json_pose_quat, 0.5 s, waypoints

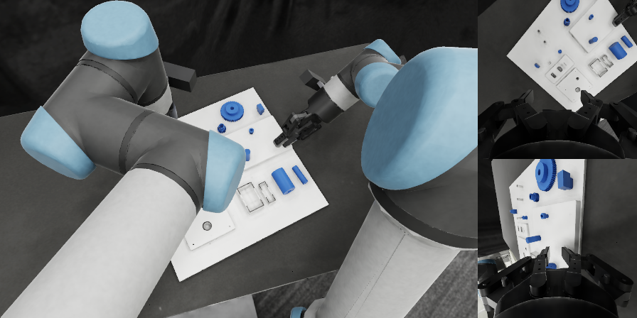R 509 -231 44, -14 73 -67, 13 -66 -74, 26. L 470 39 212, -1 1 -100, -57 -82 0, 85. Camera 161 -8 774, 41 -13 -90, -28 -96 0
{"right": {"position": [0.509, -0.231, 0.044], "rotation": [0.406, -0.909, -0.086, 0.037], "gripper": 0.026}, "left": {"position": [0.470, 0.039, 0.212], "rotation": [0.002, -0.954, 0.300, 0.008], "gripper": 0.085}}

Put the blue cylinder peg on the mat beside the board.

{"right": {"rotation": [0.406, -0.909, -0.087, 0.036]}, "left": {"position": [0.503, -0.131, 0.088], "rotation": [0.001, -0.964, 0.265, 0.004]}}
